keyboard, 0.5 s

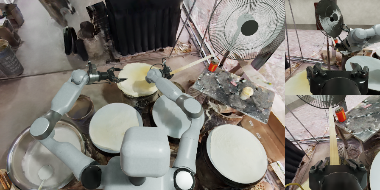R 228 1067 919, 54 60 59, 44 40 -80, 26. L -131 919 782, 86 34 37, 39 0 -92, 87. Camera 2014, -1 83 55, 100 1 0

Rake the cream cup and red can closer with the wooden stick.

R> a14 w5 q1 x26
